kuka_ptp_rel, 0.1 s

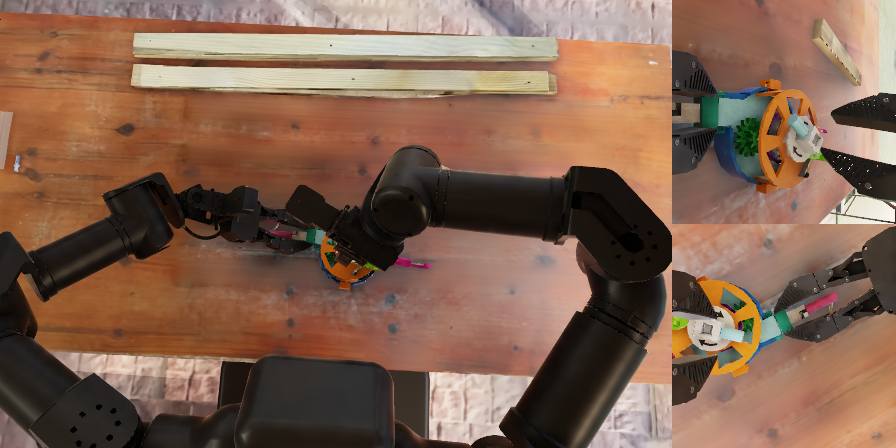R joints -107 -31 106 -115 -140 59 -45, 338 -38 124, 12 8 -99, 89 -45 7, 34. L joints -61 60 -92 -101 43 0 -40, 365 56 23, -3 -82 -57, -100 3 0, 30. Camera 141 -22 1122, 22 2 -97, 7 -100 0

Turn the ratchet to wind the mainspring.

R: PTP_REL {A1 3.71, A2 -4.37, A3 -5.51, A4 -7.24, A5 16.61, A6 4.48, A7 11.42}
R: GRIP(36.0)
L: GRIP(0.0)
